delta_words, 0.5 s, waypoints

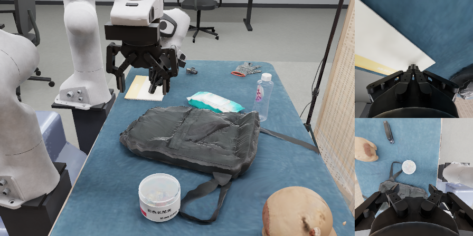R -73 294 597, -1 100 0, -99 -1 10, 85. L -106 573 1168, -39 89 -26, 54 -1 -84, 1. Camera 601, 0 52 85, 100 0 0

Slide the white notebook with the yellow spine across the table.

L left 17 down 14 away 38 cw 3 tipleft 1 close 1
